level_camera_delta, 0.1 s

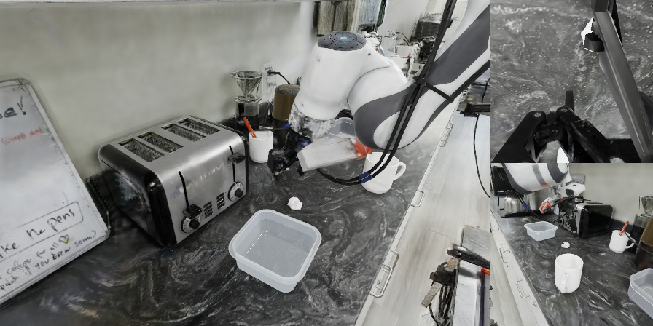R 103 372 553, -14 94 31, -94 -2 -35, 64. Camera 447, -1 52 86, 100 3 0

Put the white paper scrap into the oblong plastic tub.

R510510484489501494501
